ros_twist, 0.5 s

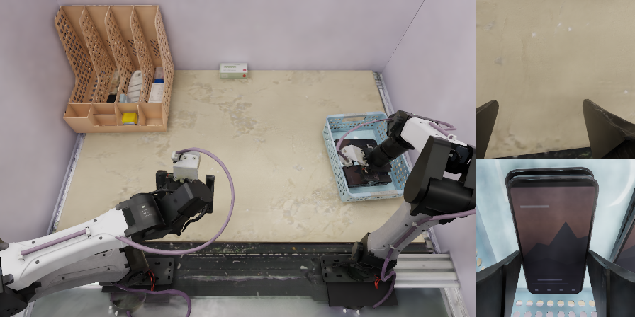R 286 -394 33, -2 27 -96, 100 8 0, 70. L 186 153 137, 78 -8 -62, -11 -99 -1, 88. Camera -111 33 859, 48 -1 -88, -2 -100 1

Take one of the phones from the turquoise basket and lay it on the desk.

right_twist: {linear: {x: -0.029, y: 0.011, z: 0.120}, angular: {x: 0.04, y: 0.11, z: 0.00}}
right_gripper: {position: 0.028}
left_twist: {linear: {x: 0.000, y: -0.001, z: 0.000}, angular: {x: 0.00, y: 0.00, z: 0.00}}
left_gripper: {position: 0.088}
